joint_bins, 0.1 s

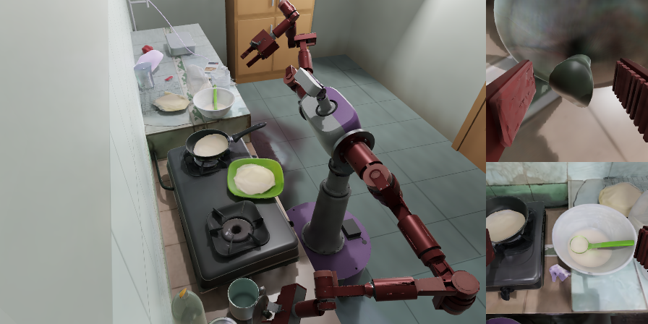R joints 158 24 -52 -117 123 97 41, 257 -470 529, 79 3 -61, 2 -100 -2, 92. L joints 9 4 -23 -104 -105 47 24, 457 553 74, 41 -40 -82, -55 -82 13, 50. Camera 676 1029 1237, -19 -72 -66, -97 26 0

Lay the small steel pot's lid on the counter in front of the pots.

128 128 128 128 128 128 128 255 128 128 128 129 126 128 130 31
